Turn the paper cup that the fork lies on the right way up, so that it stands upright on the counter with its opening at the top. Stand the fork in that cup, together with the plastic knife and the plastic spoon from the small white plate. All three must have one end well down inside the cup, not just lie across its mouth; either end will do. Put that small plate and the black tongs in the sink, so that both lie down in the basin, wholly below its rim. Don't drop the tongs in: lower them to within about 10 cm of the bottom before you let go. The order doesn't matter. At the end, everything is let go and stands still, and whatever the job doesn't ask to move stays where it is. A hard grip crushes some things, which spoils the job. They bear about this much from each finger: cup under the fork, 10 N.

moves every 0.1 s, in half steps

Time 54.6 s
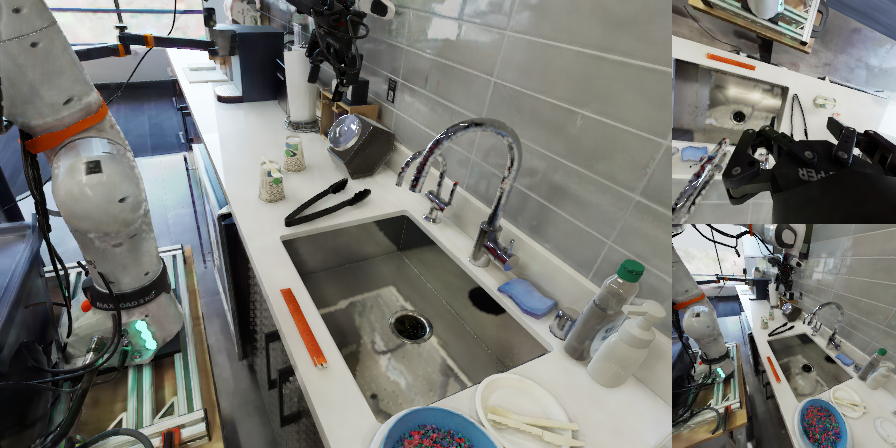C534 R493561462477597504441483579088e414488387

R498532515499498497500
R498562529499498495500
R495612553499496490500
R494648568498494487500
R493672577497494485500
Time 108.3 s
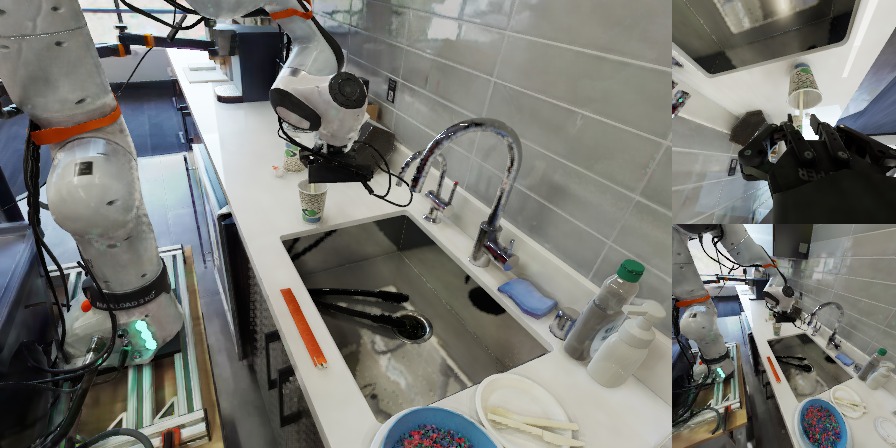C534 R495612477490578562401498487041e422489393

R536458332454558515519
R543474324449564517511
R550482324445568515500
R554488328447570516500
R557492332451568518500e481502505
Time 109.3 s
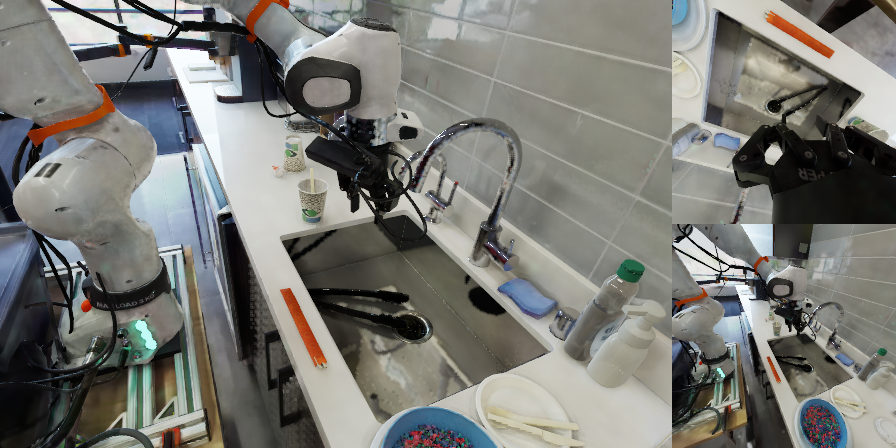C534 R520606414507600506427502569056e411488389

R612534357486564520500
R622544360494564519500
R630550362497564517500
R636556363503562515500
R638560363504562514500
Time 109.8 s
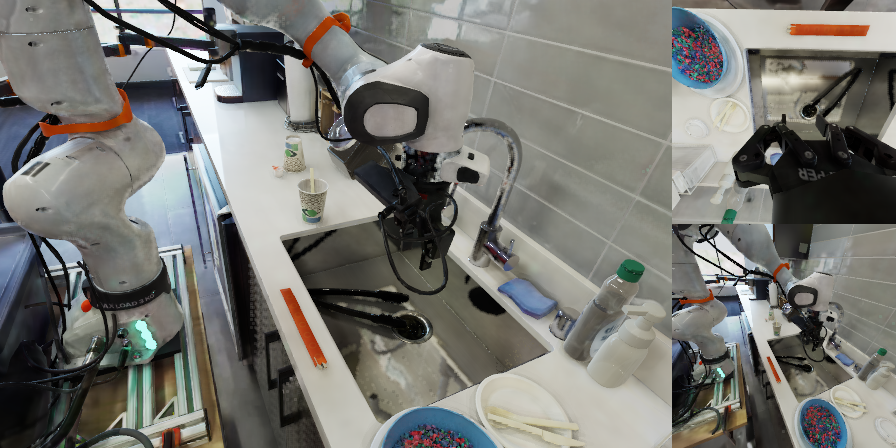C534 R542611387505600498461503592056e433491385

R641562362504562514500
R641562362504562514500
R642564360504562514500
R642564360504562514500
R641566357505562512500
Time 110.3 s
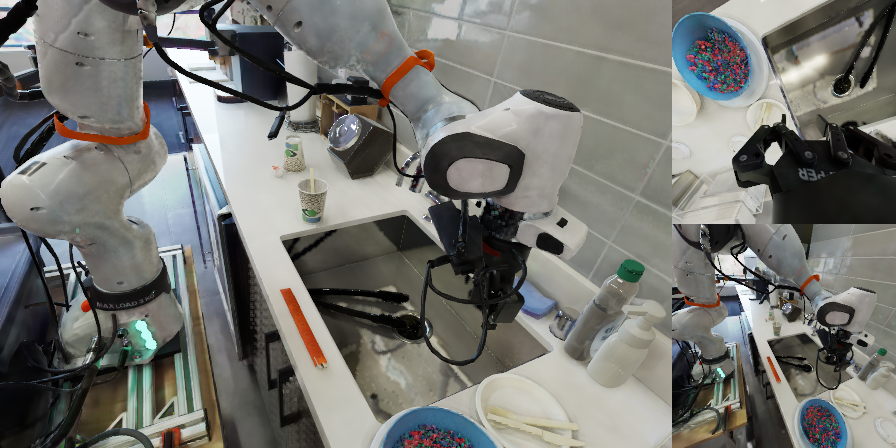C534 R566618362504600498501502600056e457502375

R642568356505562512500
R643584367505550512500
R643602379505538512500
R622606411507524511500
R602604434508512509500
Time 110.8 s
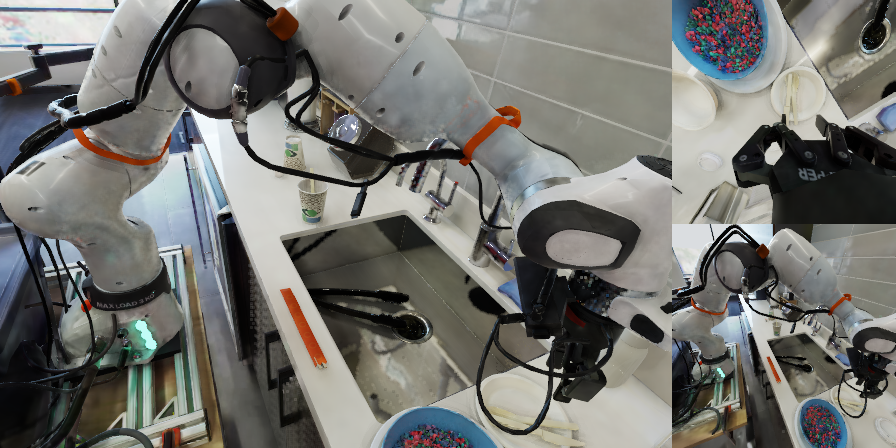C534 R590629340502600497527503596056e477522367

R566580462508506509500
R538552478507504508500
R516530488508502507500
R504516493508502507500
R495514497507502508500
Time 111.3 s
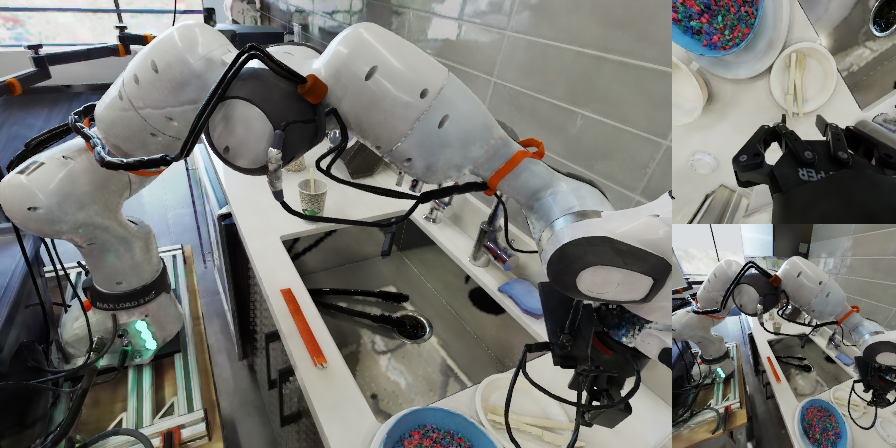C534 R597635337501600498529502596056e484535365

R490518497507502508500
R494520494505500507500
R497516494
R500508496
hold
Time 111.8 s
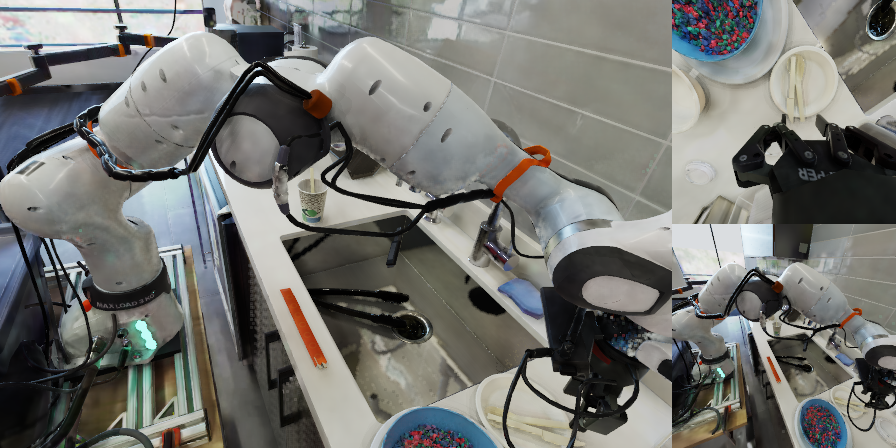C534 R596638336498600500530501595056e485538364

R501494498
R498494499
R497496501
R496498500
R496498500
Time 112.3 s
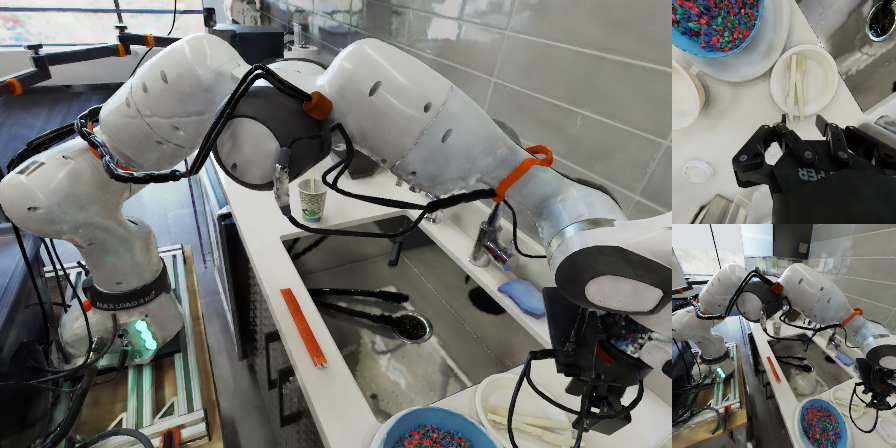C534 R597638336498600500529501596056e486538364

R496500500
R495498501
R495498501
R495500501
R495500501
R495500501
R496498502
R497498501
R497496501
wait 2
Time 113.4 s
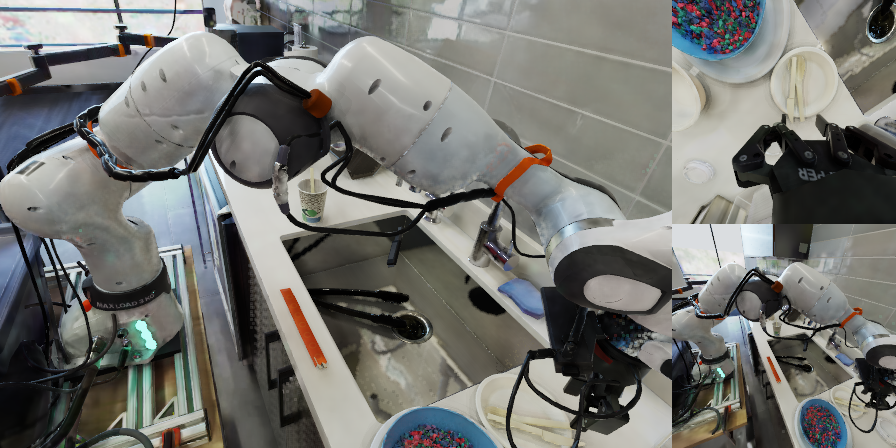C534 R596638336497600500529501596056e485538364

hold
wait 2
R503502499
R503502499
R497514501
R492526502
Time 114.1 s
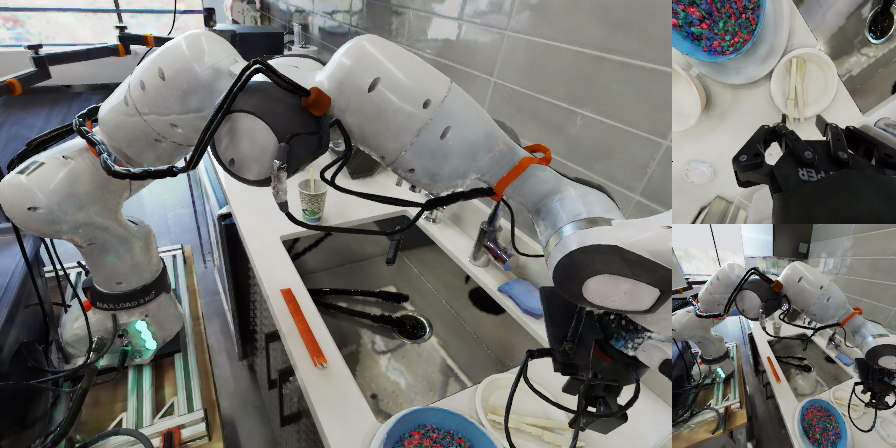C534 R595638336497600500529501596056e485537364

R484544504499502497500
R478554506
R479546504499504497500
R484540504
R489530503
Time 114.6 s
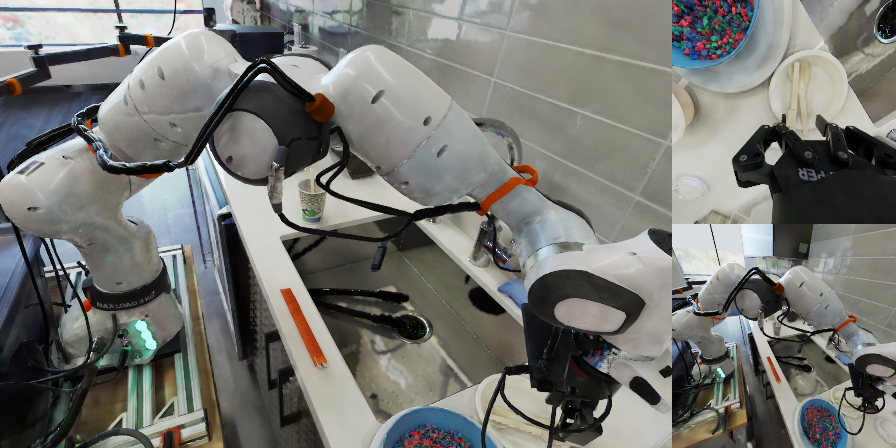C534 R592647337498600500530500596056e485537364

R494520503
R498518503
R501518503
R503518502
R506514501
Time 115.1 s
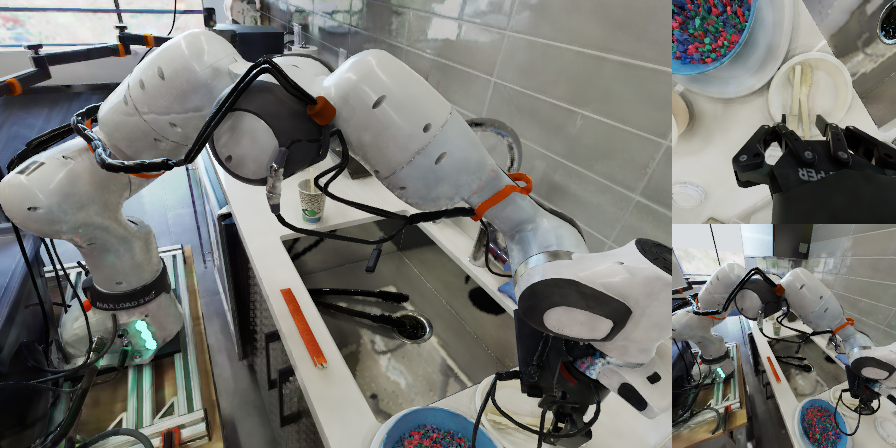C534 R590651337498600501530500595056e485537364

R507518500
R509520500
R509522500
R511522501
R512522500
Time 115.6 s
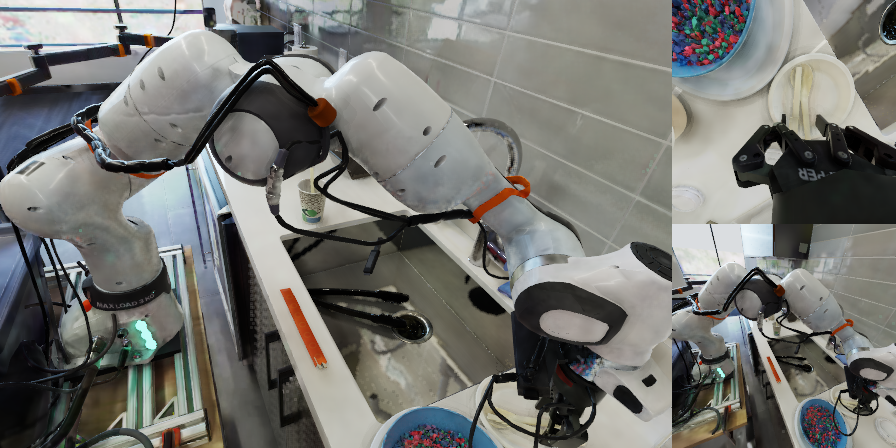C534 R590652337498600501530500595056e485537364

R512520500
R513516501
R513514501
R513512501
R513512501498502499460
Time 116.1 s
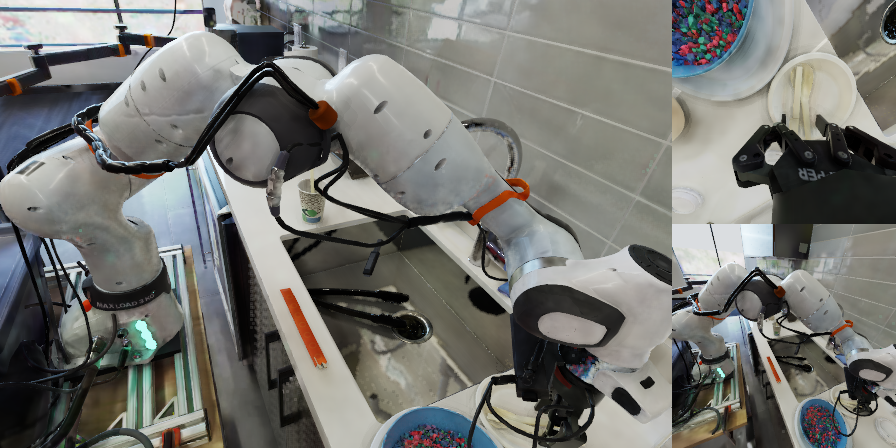C534 R590653337498600501530500595055e485538364

R512510500498502499460
R512508500500502500460
R512504500500502500460
R510500499500502500465
R505500499500502500474
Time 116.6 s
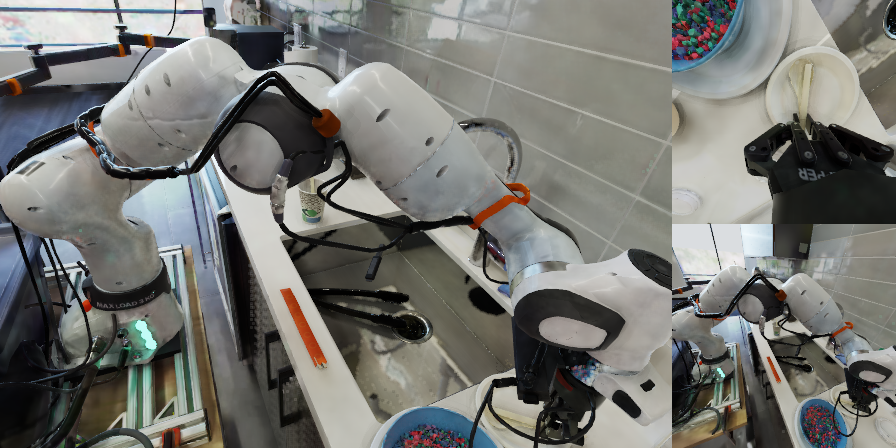C534 R592654337499600500531500595017e486540364

R500498500499502502483
R496500500499500502485
R496498500501500503485
R495498501501500503485
R493498500
